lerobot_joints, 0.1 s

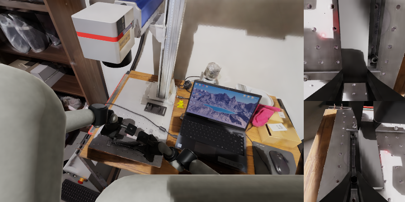R joints 13 21 -38 -97 -17 2 -34, 387 122 40, 26 85 -45, 96 -25 7, 8. L joints -33 50 -63 -94 -28 22 -58, 441 225 48, -1 2 -100, -97 25 2, 29. Torso joints 720. Base. Camera 66 60 692, 69 -2 -73, 0 -100 2
{"right_j1.pos": 12.8, "right_j2.pos": 21.0, "right_j3.pos": -37.5, "right_j4.pos": -96.9, "right_j5.pos": -17.2, "right_j6.pos": 2.2, "right_j7.pos": -33.8, "right_grip.pos": 9, "left_j1.pos": -33.4, "left_j2.pos": 49.6, "left_j3.pos": -63.2, "left_j4.pos": -94.0, "left_j5.pos": -28.4, "left_j6.pos": 22.0, "left_j7.pos": -58.1, "left_grip.pos": 32, "t1.pos": 720.0, "forward.pos": 0.0, "left.pos": 0.0, "turn_left.pos": 0.0}

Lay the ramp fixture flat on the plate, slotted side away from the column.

{"right_j1.pos": 12.2, "right_j2.pos": 21.2, "right_j3.pos": -38.2, "right_j4.pos": -97.6, "right_j5.pos": -16.8, "right_j6.pos": 7.0, "right_j7.pos": -34.7, "right_grip.pos": 0, "left_j1.pos": -33.4, "left_j2.pos": 49.6, "left_j3.pos": -63.2, "left_j4.pos": -94.0, "left_j5.pos": -28.4, "left_j6.pos": 22.0, "left_j7.pos": -58.1, "left_grip.pos": 20, "t1.pos": 720.0, "forward.pos": 0.0, "left.pos": 0.0, "turn_left.pos": 0.0}
